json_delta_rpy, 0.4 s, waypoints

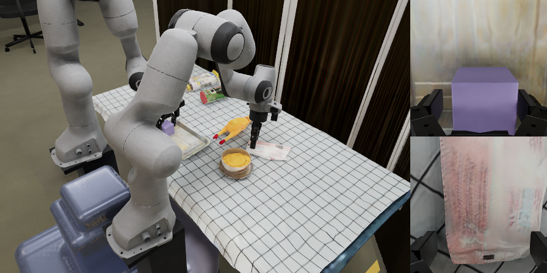R 547 -185 22, -19 -12 -98, -81 -54 22, 83. L 314 132 34, -1 0 -100, -100 -7 1, 68. Camera -280 -839 862, 51 60 -62, 77 -64 0

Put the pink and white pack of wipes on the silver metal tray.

{"right": {"position": {"x": -6.3, "y": -5.5, "z": -0.3}, "rotation": {"roll": -0.4, "pitch": -0.1, "yaw": -0.2}}, "left": {"position": {"x": -3.3, "y": 9.5, "z": 72.9}, "rotation": {"roll": -0.1, "pitch": -0.1, "yaw": 0.1}, "grip": 0.79}}
